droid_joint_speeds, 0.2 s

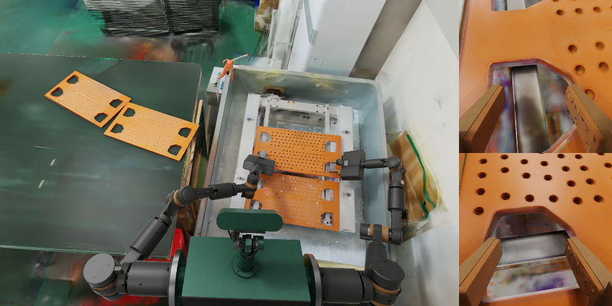R joints 163 -65 79 40 -112 87 -90, 586 -460 2, 28 66 -70, 96 -26 14, 42. L joints -7 116 38 -41 -46 41 -94, 633 -115 -7, 75 -24 -61, -27 -96 4, 40. Camera -113 49 1237, 52 1 -85, 3 -100 1

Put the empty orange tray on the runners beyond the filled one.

[-0.02, -0.02, -0.01, 0.03, -0.01, -0.01, 0.01, 0.00, -0.04, -0.09, -0.01, -0.16, 0.10, 0.02, -0.11, 0.00]
